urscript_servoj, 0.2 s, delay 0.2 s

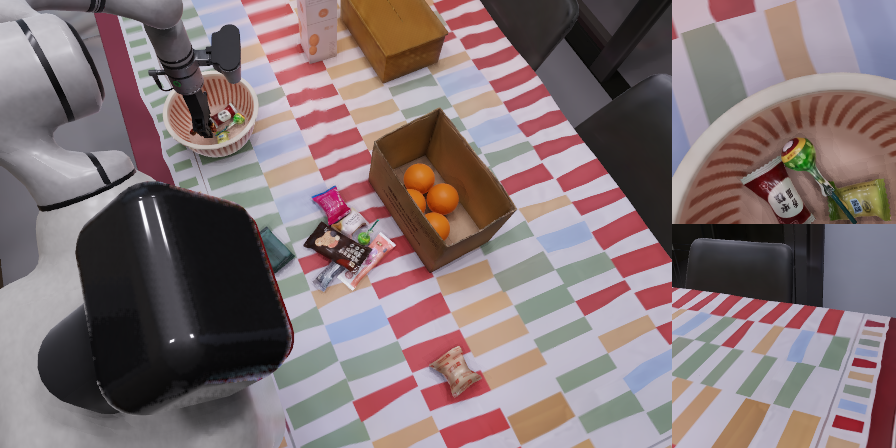R joints -3 111 -33 -76 -111 -89 99, 335 -401 150, 74 35 -57, 41 -91 -2, 62. L joints 19 -61 108 85 104 59 -148, 94 511 51, -1 0 -100, -29 -96 0, 17. Camera 130 -93 829, 15 36 -92, 92 -38 0
servoj([-0.0487, 1.9432, -0.5742, -1.3234, -1.9342, -1.5578, 1.7228]) # right
rq_move(0) # right
servoj([0.3380, -1.0586, 1.8796, 1.4852, 1.8102, 1.0246, -2.5856]) # left
rq_move(185) # left

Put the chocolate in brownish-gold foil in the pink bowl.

servoj([0.3351, -1.0943, 1.8946, 1.4392, 1.8220, 0.9970, -2.5515]) # left
rq_move(255) # left
